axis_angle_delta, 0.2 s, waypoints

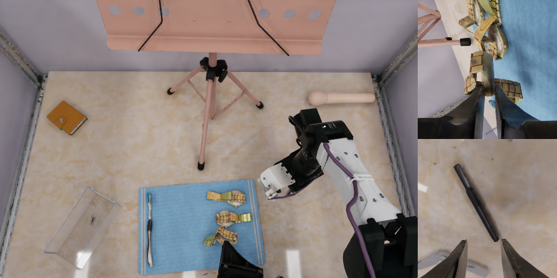R 399 -250 79, -10 14 -98, 86 52 -1, 35. L 205 -53 70, 85 -16 -50, -48 12 -87, 11. Camera 148 -6 929, 38 0 -92, 0 -100 -1

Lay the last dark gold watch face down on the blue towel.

right gripper: 3.6
left position: -0.4 -2.8 -1.5; rotation: -0.28 -0.93 0.24 4.1; gripper: 0.0
